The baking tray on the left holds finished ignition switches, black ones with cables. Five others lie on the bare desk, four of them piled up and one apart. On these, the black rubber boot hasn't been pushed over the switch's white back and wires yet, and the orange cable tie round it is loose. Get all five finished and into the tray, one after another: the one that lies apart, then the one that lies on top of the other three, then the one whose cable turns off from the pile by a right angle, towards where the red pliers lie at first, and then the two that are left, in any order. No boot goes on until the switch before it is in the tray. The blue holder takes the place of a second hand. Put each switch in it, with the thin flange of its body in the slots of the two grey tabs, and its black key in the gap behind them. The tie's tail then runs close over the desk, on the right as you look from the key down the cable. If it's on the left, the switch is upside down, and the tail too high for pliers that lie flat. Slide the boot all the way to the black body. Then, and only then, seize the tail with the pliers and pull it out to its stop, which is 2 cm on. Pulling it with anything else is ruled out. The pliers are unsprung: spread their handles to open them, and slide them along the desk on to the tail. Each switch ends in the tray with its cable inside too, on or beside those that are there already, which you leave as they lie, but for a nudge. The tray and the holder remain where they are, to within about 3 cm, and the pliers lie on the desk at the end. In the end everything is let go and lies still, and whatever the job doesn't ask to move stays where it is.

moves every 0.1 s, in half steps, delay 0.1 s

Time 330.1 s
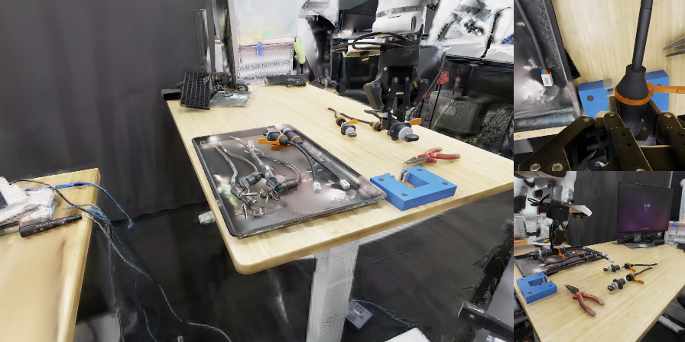C528 R576552402504598481599499514029e637423336

R475484514494558502490
R472484517497558503490
R470488522497558503490
R469490525500558504490
R469490525500558504490
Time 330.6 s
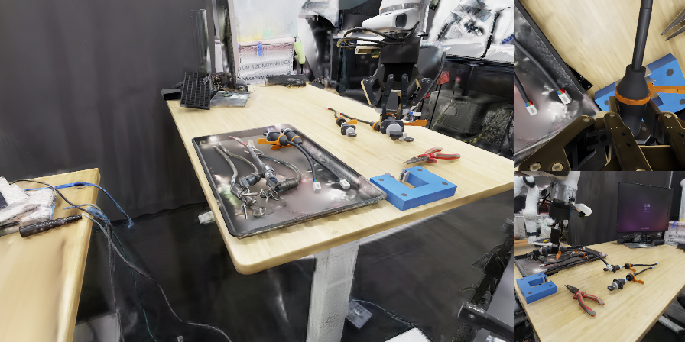C528 R574551404497598479598499478029e638423337

R466492524500558504490
R468492523499558503490
R467492521499558503490
R467492521499556503490
R468494523499556503490
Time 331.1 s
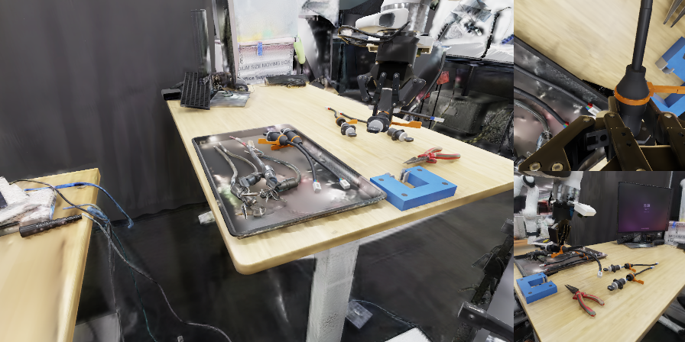C528 R571550407488598482583500444029e638423337

R470494522500558500490
R472494521500558500490
R473494519500558500490
R475494518500558500490
R477496519500558500490
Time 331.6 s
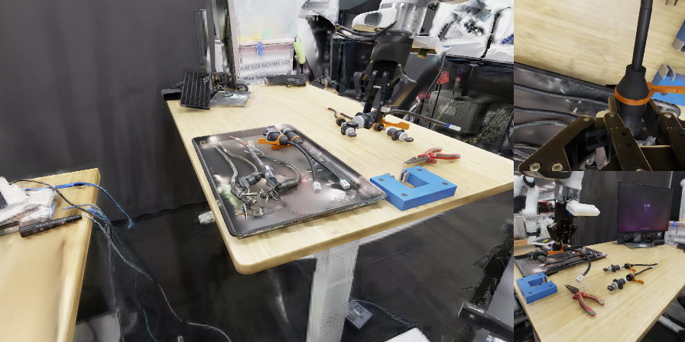C528 R566550411482598487558499418029e637424337

R477496519502558499490
R474496516502558499490
R469494514502558499490
R466494511502558499490
R466494511501558497490
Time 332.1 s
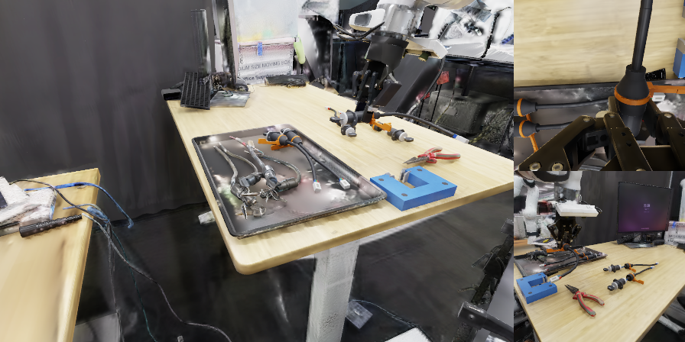C528 R562550414478597494525499403029e635424338

R468494510501558497490
R468494512501556497490
R469494514503556497490
R472496515503556497490
R472496515503556497490
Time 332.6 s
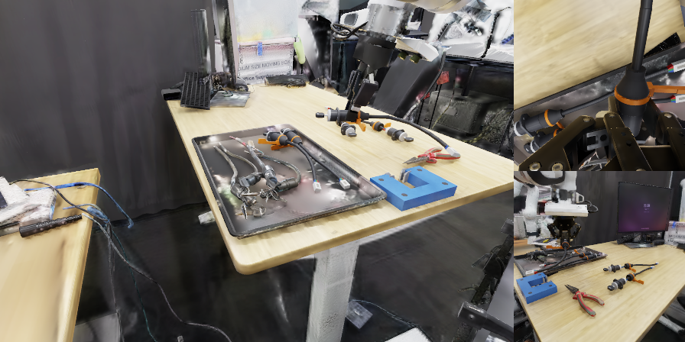C528 R555550416477597501488498401029e632424338

R472496515503558497490
R470496516503558497490
R470494516503556497490
R468494517501556497490
R467492519501556497490
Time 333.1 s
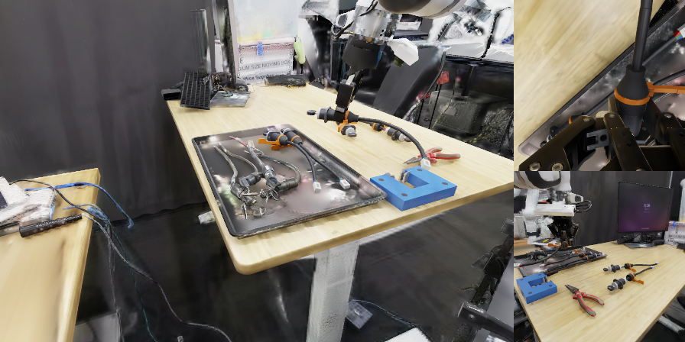C528 R550551417480598510453499412029e628424338

R465492520501556497490
R463494521502556499490
R461498521500558500490
R461502521500558500490
R463508521499556498490
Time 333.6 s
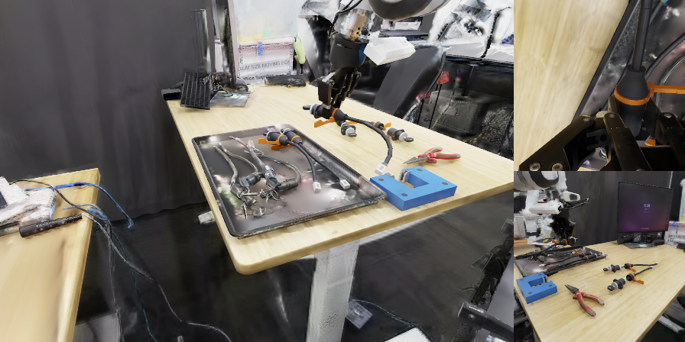C528 R544549419486598517425500434029e625425338

R467512519497556499490
R470520518497556497490
R475524518497554497490
R477548517496538495490
R479570517498522494490
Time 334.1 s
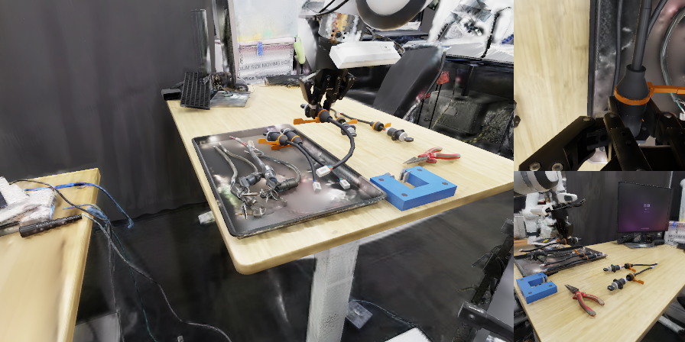C528 R539551421490597521407498464029e620427340

R484586515498510494490
R489590515498504494490
R489578515
R490566514e466534534
R490554514e468528527
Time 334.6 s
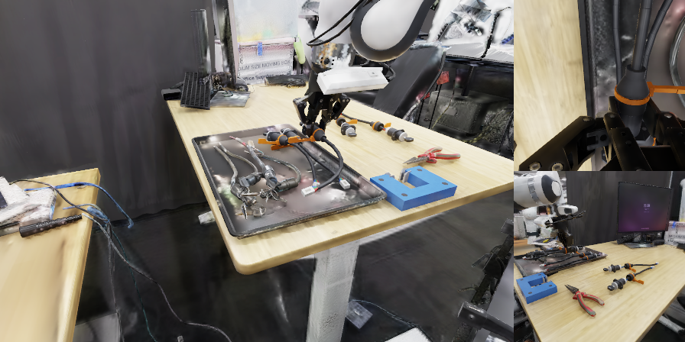C528 R538563421493598520405500470029e616432347

R490544512
R489538511
R491534510
R494528511
R494526511
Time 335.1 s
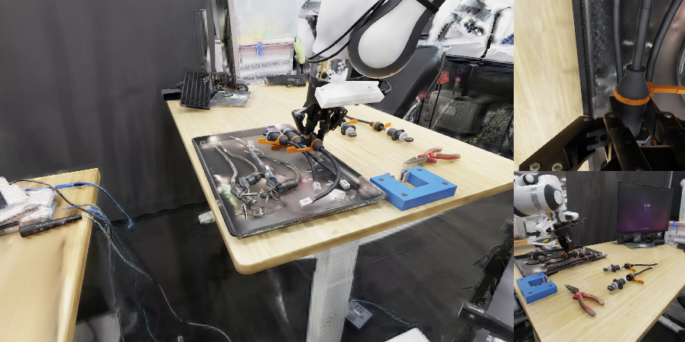C528 R537569421493598520405499470029e614435350

R494528511
R494530511
R495528508
R495524508
R495518510
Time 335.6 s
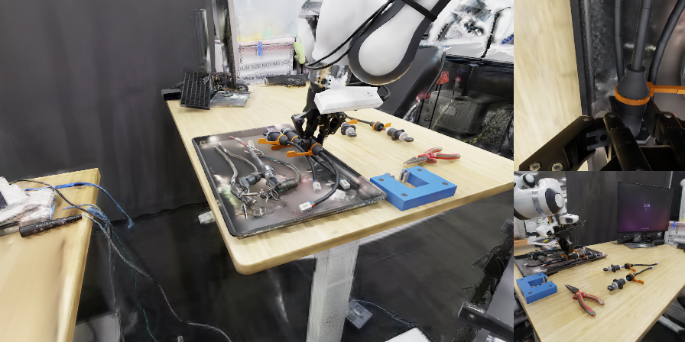C528 R537572421493598520405499470029e613436352

R494514511
R494514511
R495512508
R498510505
R499506503
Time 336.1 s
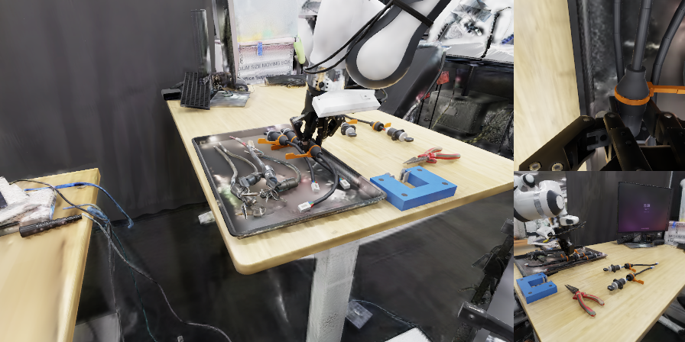C528 R536573422494598521405500470029e612437352

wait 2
R504498499
R504498499
R504498499
R504498499
R504498499
R504498499
R504498499
hold
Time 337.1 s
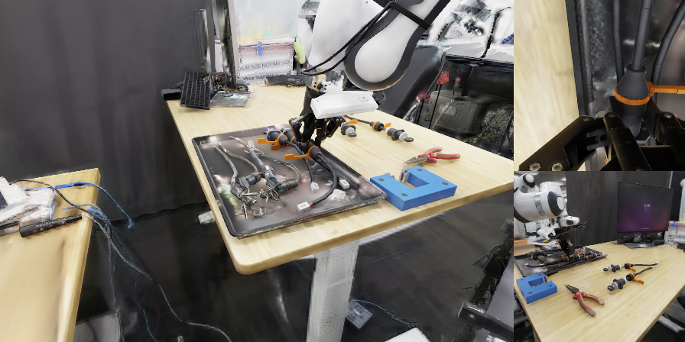C528 R536574423494598521405501470029e611438353

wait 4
R501504497
R501510497
R501516497
R501518497
R501518497
R499516498
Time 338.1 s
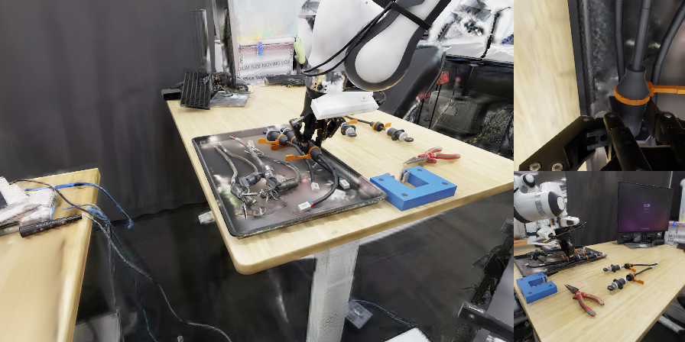C528 R537575423495598521405501470029e611438353

R499514498
R497512499
R497510499
R496508500
R494506500
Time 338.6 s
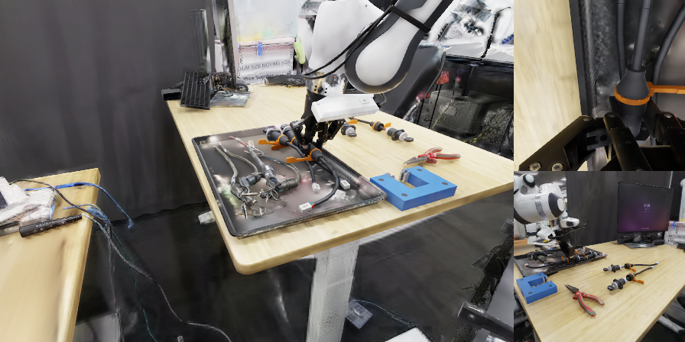C528 R537576423495598521405502470029e610439354

R494504500
R494504500
R496504501
hold
hold
